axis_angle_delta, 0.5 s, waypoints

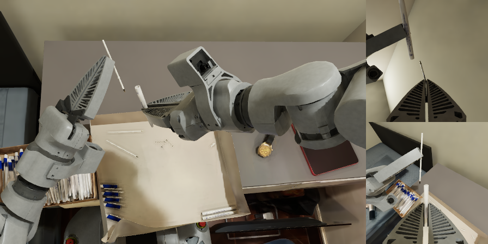R 610 -30 322, 36 48 -80, 66 -73 -14, 8. L 674 48 393, 71 -57 40, 69 47 -56, 2. Camera 372 27 881, 34 -19 -92, -14 -98 15

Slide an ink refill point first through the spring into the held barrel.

right rotation: -0.86 -0.50 0.03 0.1; gripper: 0.5
left position: -0.3 -1.7 3.5; rotation: 0.09 -1.00 -0.03 12.5; gripper: 0.0
